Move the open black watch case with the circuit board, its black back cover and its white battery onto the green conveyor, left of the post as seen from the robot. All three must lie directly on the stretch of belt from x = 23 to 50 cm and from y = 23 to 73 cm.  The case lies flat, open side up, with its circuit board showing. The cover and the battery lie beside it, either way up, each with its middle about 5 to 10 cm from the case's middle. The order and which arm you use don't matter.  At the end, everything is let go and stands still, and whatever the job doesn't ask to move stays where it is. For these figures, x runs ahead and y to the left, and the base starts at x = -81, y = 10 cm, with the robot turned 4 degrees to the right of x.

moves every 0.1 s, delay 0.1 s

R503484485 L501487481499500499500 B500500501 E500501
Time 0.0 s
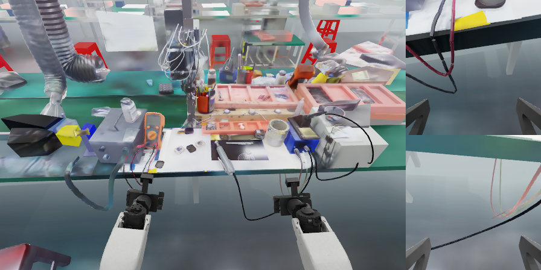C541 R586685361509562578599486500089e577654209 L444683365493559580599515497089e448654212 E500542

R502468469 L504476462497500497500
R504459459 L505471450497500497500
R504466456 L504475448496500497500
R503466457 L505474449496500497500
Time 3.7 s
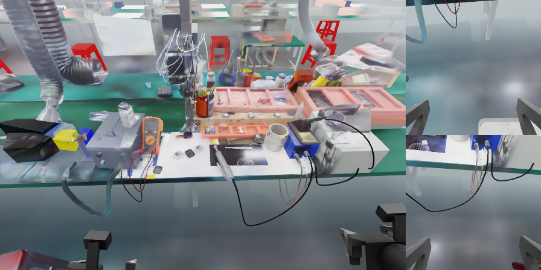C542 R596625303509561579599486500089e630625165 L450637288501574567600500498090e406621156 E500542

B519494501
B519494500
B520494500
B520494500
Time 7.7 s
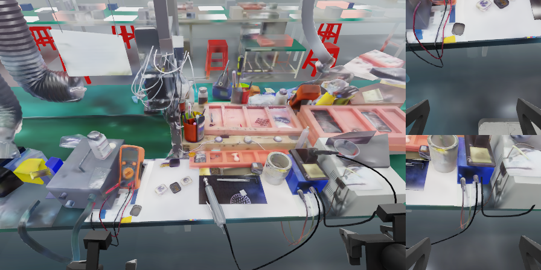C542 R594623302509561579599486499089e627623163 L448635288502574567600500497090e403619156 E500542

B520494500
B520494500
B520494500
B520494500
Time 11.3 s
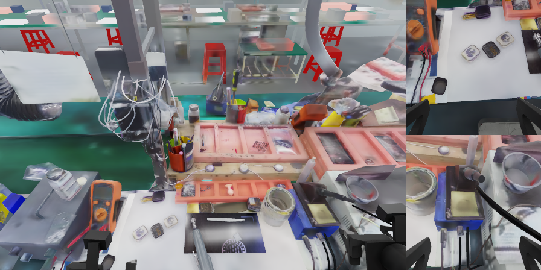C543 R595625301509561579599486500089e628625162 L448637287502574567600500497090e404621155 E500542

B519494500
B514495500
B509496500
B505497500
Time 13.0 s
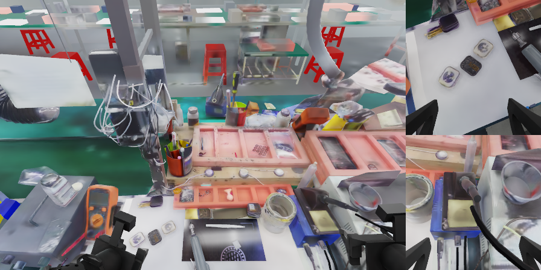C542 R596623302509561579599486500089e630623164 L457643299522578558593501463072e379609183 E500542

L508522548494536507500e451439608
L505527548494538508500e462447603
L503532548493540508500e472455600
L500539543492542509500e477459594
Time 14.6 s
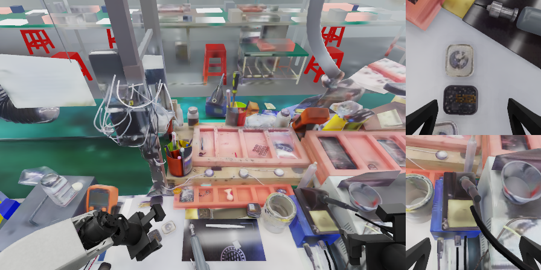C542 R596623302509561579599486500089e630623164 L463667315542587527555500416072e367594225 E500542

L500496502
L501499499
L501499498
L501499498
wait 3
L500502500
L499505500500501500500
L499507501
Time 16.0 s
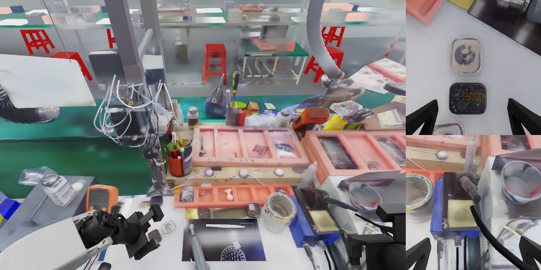C542 R596623302509561579599486500089e630623164 L461670316542587527554501416072e367594226 E500542

L498507502499501500500e499496506
L498504504
L496499509
L498503505
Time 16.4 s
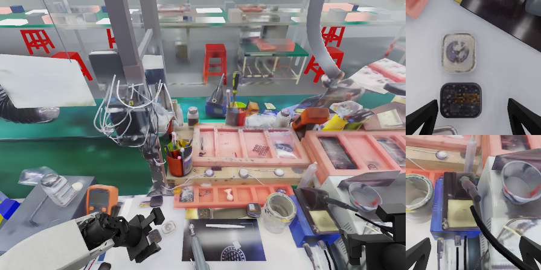C542 R596623302509561579599486500089e630623164 L462673315543587525552499415072e367594227 E500542

L499505502
L499506502
L500507501
L500506501
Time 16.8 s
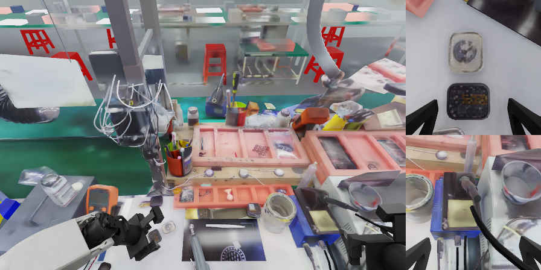C542 R596623302509561579599486500089e630623164 L461674316542587526553500415072e368594227 E500542

L500504501
L500503501e499496504
L500503501e499496505
L500503501
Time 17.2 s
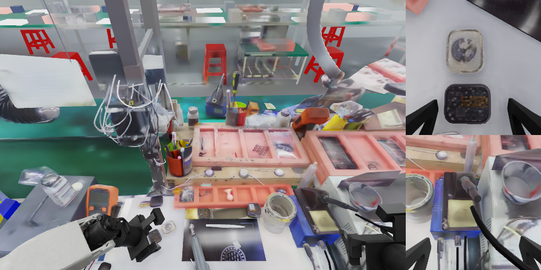C542 R596623302509561579599486500089e630623164 L461676316542587526553500415072e368595227 E500542

L499503502
L500500500
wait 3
L500500500500500500466
L500500500500500500466
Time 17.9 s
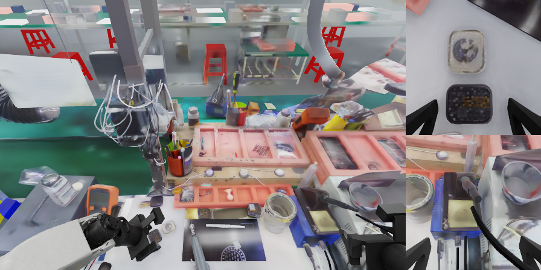C542 R596623302509561579599486500089e630623164 L461676317542587527553501415065e368594228 E500542

L500500500500500500479
L501500499500500500493
L501500499500500500493
L501500500500500500493
L500496499
L500492500
L499483500
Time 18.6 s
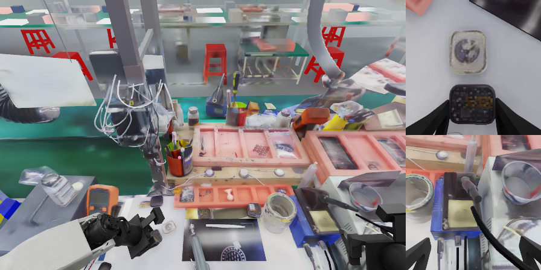C542 R596623302509561579599486500089e630623164 L461676317542587527553501415045e367594228 E500542

L499474501
L498465502
L497458505
L497470505
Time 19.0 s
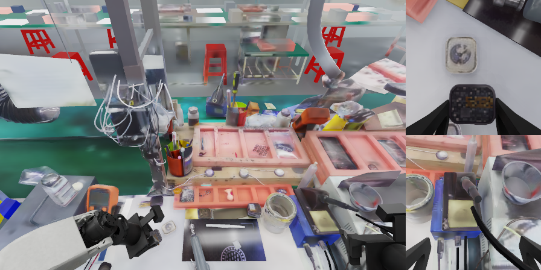C542 R596623302509561579599486500089e630623164 L462668315543587525553499415045e366591228 E500542

L497487503
L498497502
hold
L499498501
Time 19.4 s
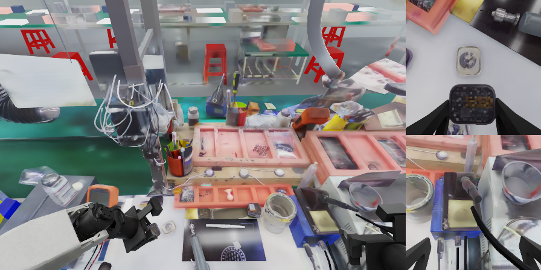C542 R596623302509561579599486500089e630623164 L461662317543587526553500415045e365587228 E500542

L499497501
L499498501
L499498501
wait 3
L496481500501492499490
L492464500501485499490
L482458496501482499490
L472465495502482500490
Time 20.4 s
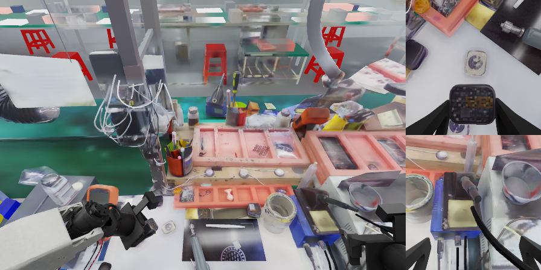C542 R596623302509561579599486500089e630623164 L459653318539586534565500424045e363582226 E500542

L463473494501482500490
L459477494501482500490
L460479499501482500490
L461479504502483500490e494450490
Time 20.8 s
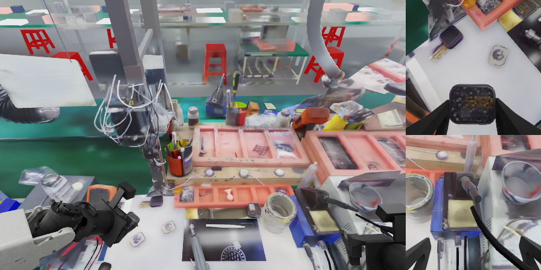C542 R596623302509561579599486500089e630623164 L447643316531584544582500443045e358564220 E500542

L470484506502488501490
L473485515503488501490
L474487520502485499490
L479489517502488499490
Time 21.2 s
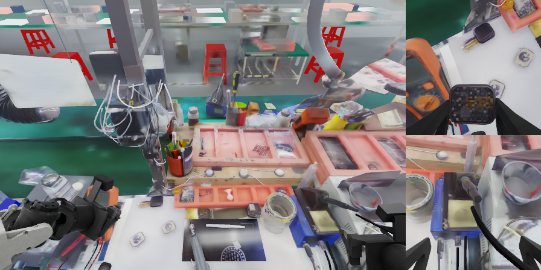C542 R596623302509561579599486500089e630623164 L435638319521584550592501460045e356552217 E500542

L479490525503488500490
L479492530502486499490
L484494527502488498490
L488496528502489498490
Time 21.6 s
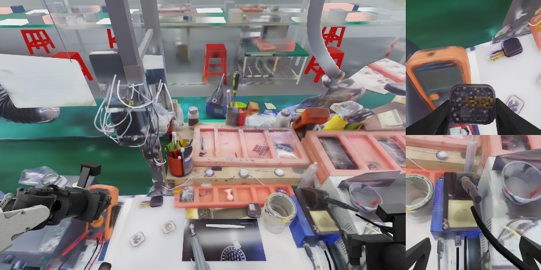C542 R596623302509561579599486500089e630623164 L426635328512583555597501478045e356554219 E500542

L487497532502488499490
L490496531502490499490
L493497532502495499490
L494499534
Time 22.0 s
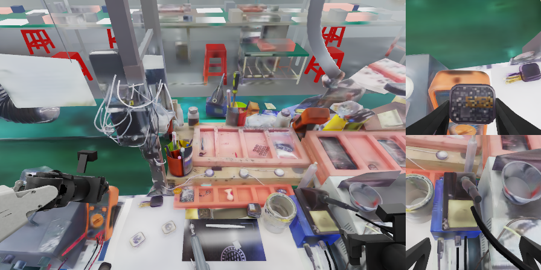C542 R596623302509561579599486500089e630623164 L421635339504582558600501491045e358565223 E500542

L492497540
L496497529
L499500527
L497502531
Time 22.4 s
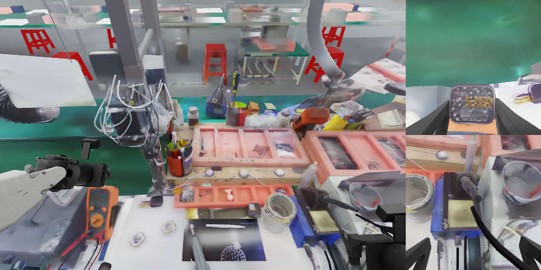C542 R596623302509561579599486500089e630623164 L418635351504581558600501492045e361577229 E500542

L495503540
L500500529
L501503527500499498490
L498509529499498499490
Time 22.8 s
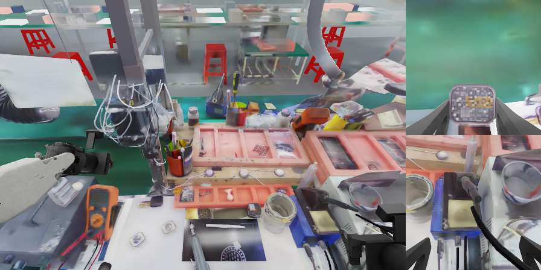C542 R596623302509561579599486500089e630623164 L417636363504581559600501492045e366586236 E500542

L496513537499496500490e516516529
L502507526e510505522
L501506527500496499490
L495506534500493499490
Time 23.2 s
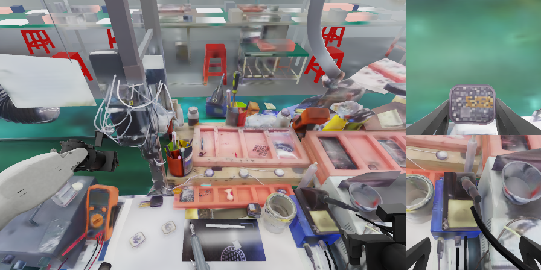C542 R596623302509561579599486500089e630623164 L416644371502583555600501495045e371592244 E500542

L494512537500492500490
L504511523500496499490e512504522
L504514521499496499490e512501522
L498512528499494499490
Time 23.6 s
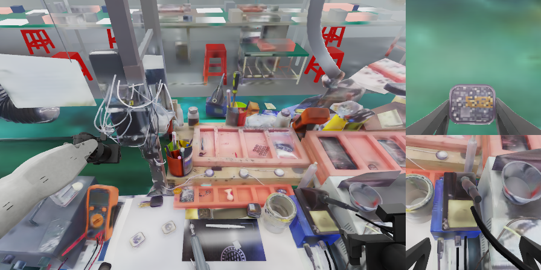C542 R596623302509561579599486500089e630623164 L415650382498584554600500503045e377597253 E500542

L489508539500491500490
L500505526500496499490
L504512522499496499490e515500522
L503518525499495500490e518500526
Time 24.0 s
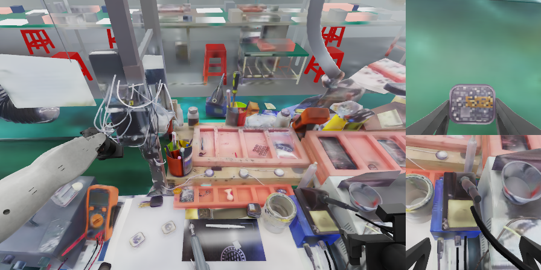C542 R596623302509561579599486500089e630623164 L413655392494585553599500512045e384600261 E500542

L494519532499492501490
L500506526501495500490
L505510522500496499490
L504517519499495499490
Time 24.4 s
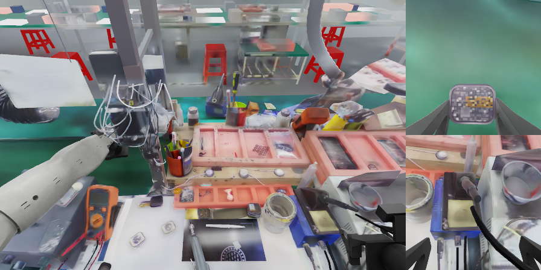C542 R596623302509561579599486500089e630623164 L412663400490586550598501519045e391601270 E500542

L495520518499494500490e519500520
L502518515499496500490e516498518
L502509513500497499490
L502502511
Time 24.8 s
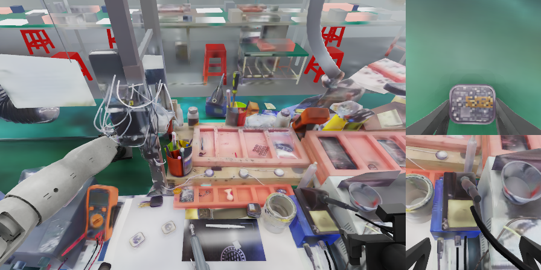C542 R596623302509561579599486500089e630623164 L411673405486587547597502525045e397603276 E500542

L501503506
L499507502
L498507501
L499504501e499494503
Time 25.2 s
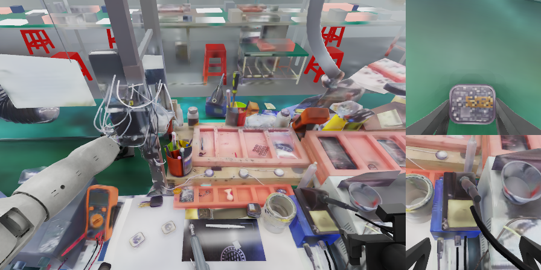C542 R596623302509561579599486500089e630623164 L412673408487587548596500526045e400603278 E500542

L501505501e499494504
L501504502
L498501503
L499502501
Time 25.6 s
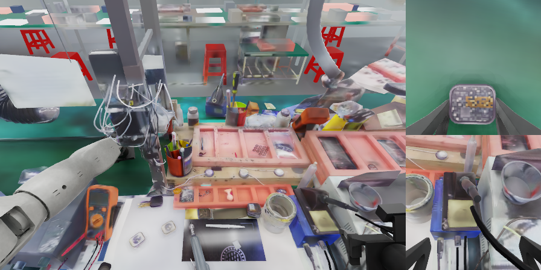C542 R596623302509561579599486500089e630623164 L412676407486587548597501526045e400602278 E500542

L500502501
L501501501500500500534
L501500501500500500534
L500500500500500500525
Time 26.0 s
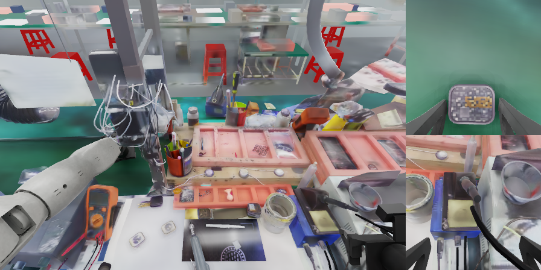C542 R596623302509561579599486500089e630623164 L412676408487587548596500526063e400602279 E500542

L499500500500500501506
hold
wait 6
L500476495
L500452491501502500500
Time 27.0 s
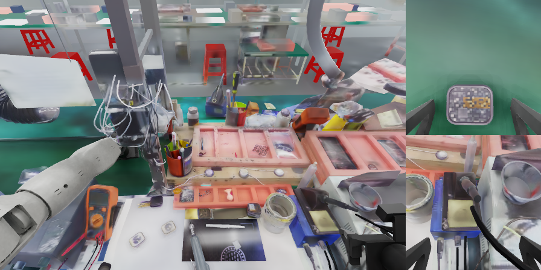C542 R596623302509561579599486500089e630623163 L412676408485587548596502527078e399602278 E500542

L504442478503507498500
L497442467505510500500
L497452453504512501489e447472453
L500460443503513501489e448469448
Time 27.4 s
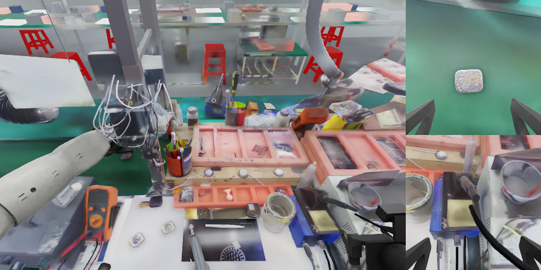C542 R596623302509561579599486500089e630623164 L414657401490584553598500518076e387596270 E500542

L504463436503514500494e450466445
L506459434504515500500e452461442
L505461439504513500500e459461446
L503465443504512500500e465462450
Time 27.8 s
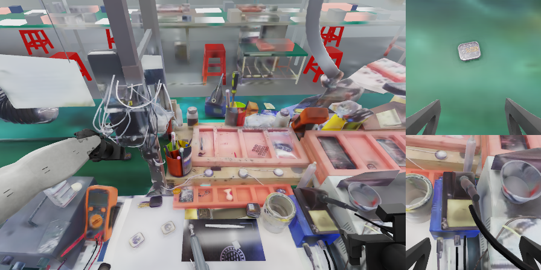C542 R596623302509561579599486500089e630623164 L415647383498583556600500504066e373586255 E500542

L504470447503511500500e471464454
L502480461502508501500e480473467
L502486465501503501500
L504488467
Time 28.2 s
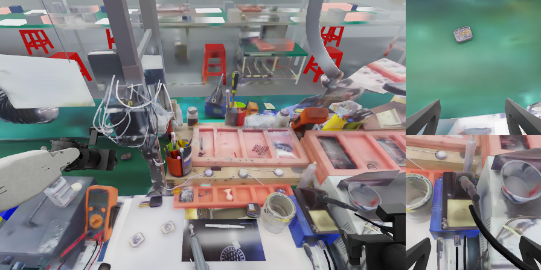C542 R596623302509561579599486500089e630623164 L415637367503581559600501493066e364575240 E500542

L509490461
L506492472
L503495472
L505495468
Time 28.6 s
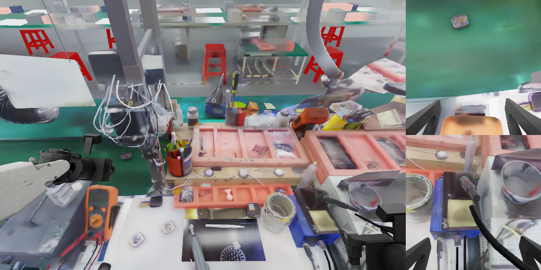C542 R596623302509561579599486500089e630623164 L417634355503581559600501493066e360569232 E500542

L512497460
L507498470
L506498473499504501500
L509498469499507502500
